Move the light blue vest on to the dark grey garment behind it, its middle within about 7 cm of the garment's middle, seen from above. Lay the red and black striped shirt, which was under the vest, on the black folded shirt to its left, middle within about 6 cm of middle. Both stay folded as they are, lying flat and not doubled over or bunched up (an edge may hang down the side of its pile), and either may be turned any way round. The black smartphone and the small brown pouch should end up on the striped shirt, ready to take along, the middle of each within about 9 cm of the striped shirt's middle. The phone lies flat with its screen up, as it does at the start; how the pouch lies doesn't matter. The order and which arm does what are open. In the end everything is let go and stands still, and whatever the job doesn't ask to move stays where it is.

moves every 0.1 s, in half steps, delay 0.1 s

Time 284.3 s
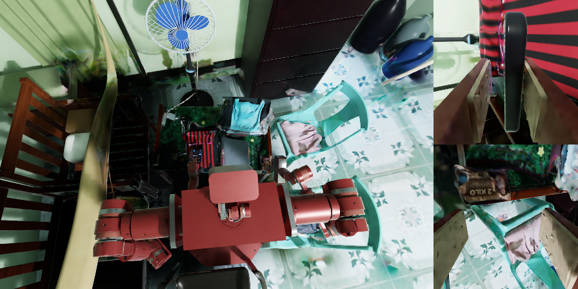C569 R583814337500588548501452588051e624771247 L464829348501547588505588453020e418771234

L498516496
L500516498500500502505
L500526494500500500505
L500520496e487502515
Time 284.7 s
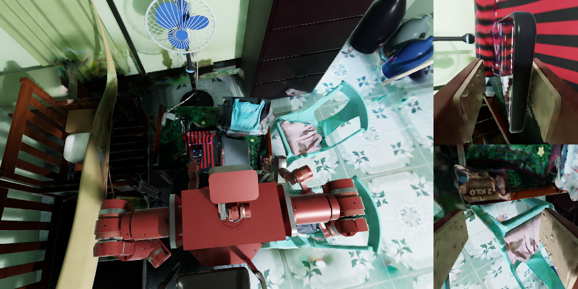C569 R583814337500588548501452588051e624771247 L464833347501547588506588453028e417772236

L500520496e489502517
L498526496
L498520498
L500518498
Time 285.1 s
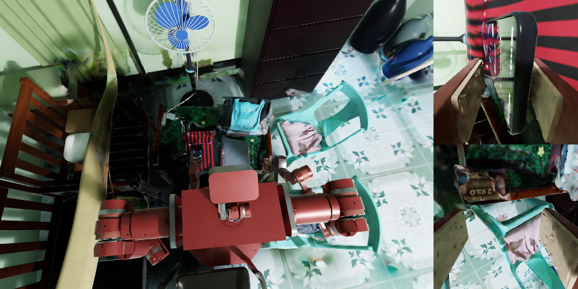C569 R583814337500588548501452588051e624771247 L464838346501547588505588453028e416772239

L500524498
L500518500
L500516498
L500520496
